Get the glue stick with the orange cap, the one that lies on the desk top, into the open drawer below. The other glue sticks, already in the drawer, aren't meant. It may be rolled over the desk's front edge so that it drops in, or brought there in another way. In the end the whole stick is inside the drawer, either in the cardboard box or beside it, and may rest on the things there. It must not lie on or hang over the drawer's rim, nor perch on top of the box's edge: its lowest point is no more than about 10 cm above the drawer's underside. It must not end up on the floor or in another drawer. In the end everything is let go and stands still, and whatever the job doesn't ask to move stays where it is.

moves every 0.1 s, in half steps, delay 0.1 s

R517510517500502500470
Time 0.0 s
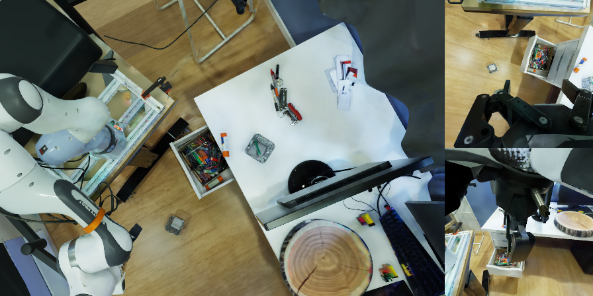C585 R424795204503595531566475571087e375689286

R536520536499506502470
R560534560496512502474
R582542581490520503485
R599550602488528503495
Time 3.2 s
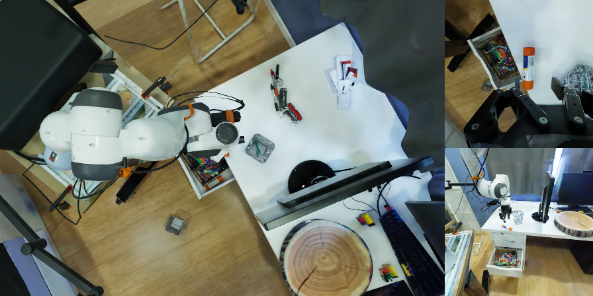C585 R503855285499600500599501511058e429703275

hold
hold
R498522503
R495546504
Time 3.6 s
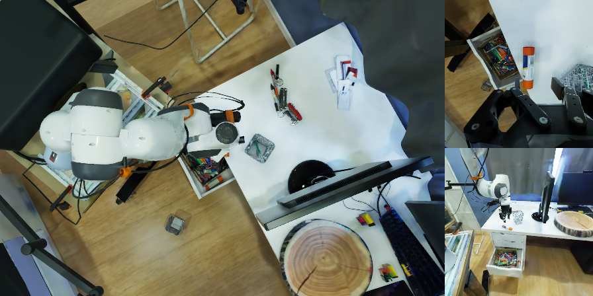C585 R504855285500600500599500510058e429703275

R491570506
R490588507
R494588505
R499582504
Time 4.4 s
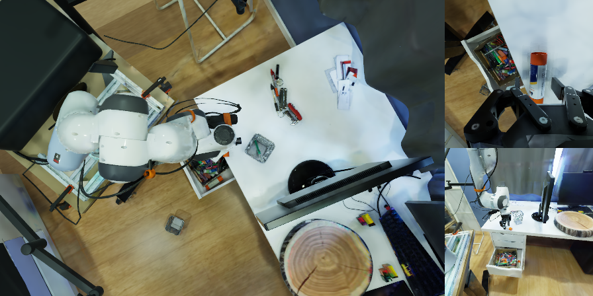C585 R501873286499600500599501511058e441713275

R504506501
R504504501
R503502500501500498460
R502502501501500498460
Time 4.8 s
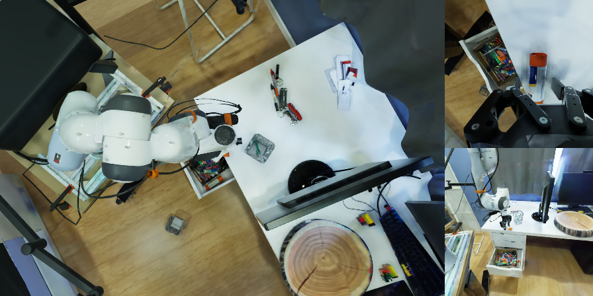C585 R502875286500600500599500511056e443714275

R500502500500500500460
R500502500500500500460
R500500500500500500466
R500500500500500500473
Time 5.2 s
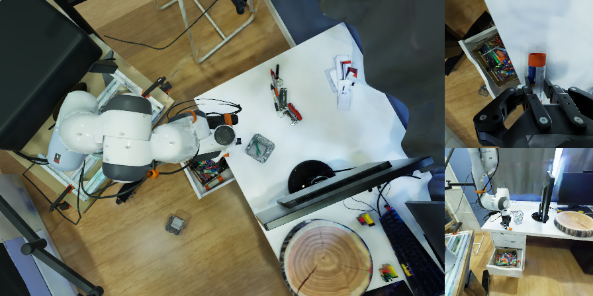C585 R502875286500600500599500511027e443714275

R500500500500500500473
R500500500500500500473
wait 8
R498474499
R498450499
R472428487500484500490
R446408476500472500490
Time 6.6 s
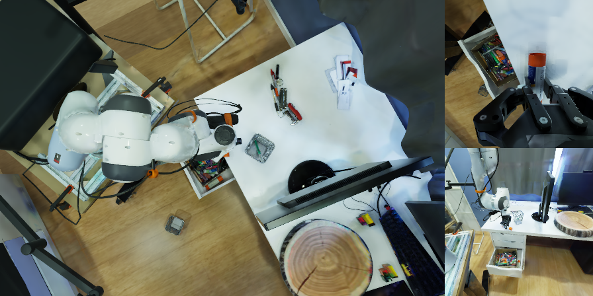C585 R503874286501600500599499511027e441713275

R398418454500452503490
R363436434498438503490
R343472427497430505490
R341502431498424503490
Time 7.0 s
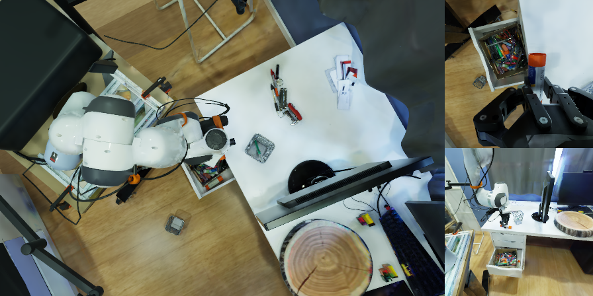C585 R494866281501600501595499532027e433707272

R370546449500424500490
R399582462500422500490
R438614480502422501490
R467640494502422501490
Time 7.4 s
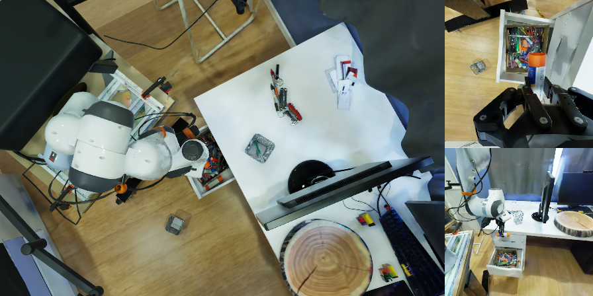C585 R475872272501600499577500564027e433707270

R490664503500428503490
R504680501499436502490
R510692497499454502490
R509700494499470502490
